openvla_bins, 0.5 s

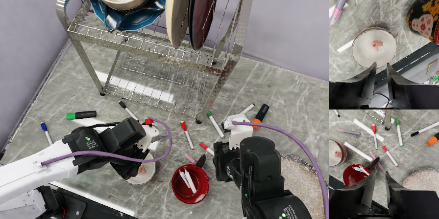R 152 129 577, -18 -31 93, 97 -20 12, 27. L -95 178 645, 38 36 85, 67 53 -52, 28. Camera 760, 0 -34 -94

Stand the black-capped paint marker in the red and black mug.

164 97 154 124 157 196 79 128 127 128 128 129 128 81
